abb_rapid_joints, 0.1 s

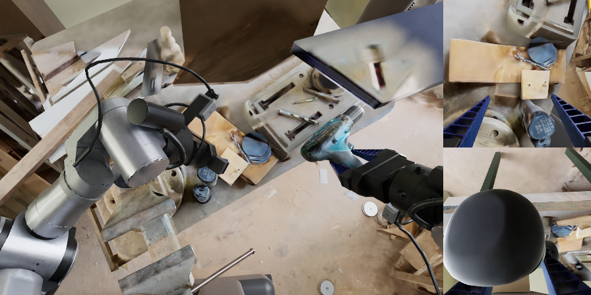R joints 17 -80 -14 -127 -74 48 95, 366 -333 114, 49 22 -84, -40 92 0, 57. L joints -57 26 -32 -97 54 91 69, 418 -24 97, 21 -41 -89, -64 -74 19, 103. Camera 237 -43 729, 28 -2 -96, -8 -100 0
T_ROB_R: MoveAbsJ [17.2,-79.8,-14.4,-127.4,-74.0,48.5,95.2], vmax, fine, tool0;
T_ROB_R: g_MoveTo 57.1;
T_ROB_L: MoveAbsJ [-57.3,26.1,-32.3,-97.1,54.5,90.9,69.5], vmax, fine, tool0;
T_ROB_L: g_MoveTo 103.4;

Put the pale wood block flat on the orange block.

T_ROB_R: g_MoveTo 16.3;
T_ROB_L: MoveAbsJ [-66.1,19.3,-41.1,-89.1,51.8,93.4,68.9], vmax, fine, tool0;
